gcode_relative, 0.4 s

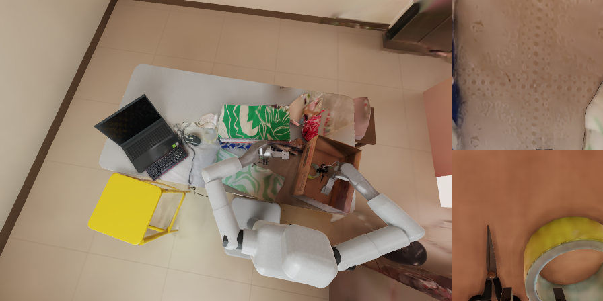R 436 -304 66, 13 -3 -99, 29 96 1, 35. L 466 56 41, 2 -29 -96, -100 -7 0, 12. Camera 149 284 1251, 27 5 -96, 16 -99 0

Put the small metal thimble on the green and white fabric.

T2 G91 G1 X3.6 Y-13.1 Z-7.5 A-0.4 B0.0 C0.3 S0.0
